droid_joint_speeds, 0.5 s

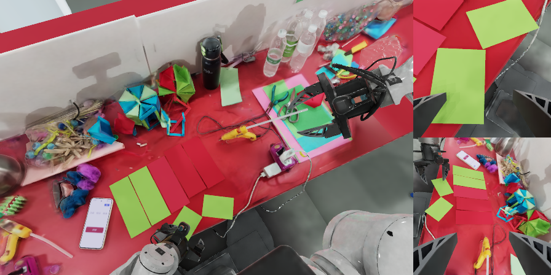R joints 14 30 0 -119 39 -4 82, 269 -328 389, 34 64 -69, 92 -6 40, 58. L joints 72 -37 -13 -126 -53 47 24, 201 29 37, 21 -40 -89, -85 -53 4, 90. Camera 114 7 892, 39 -21 -90, -48 -88 0

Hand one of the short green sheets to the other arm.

[0.00, 0.00, 0.00, 0.00, 0.00, 0.00, 0.00, 0.35, -0.17, -0.01, 0.25, -0.01, -0.08, -0.02, 0.15, 0.00]
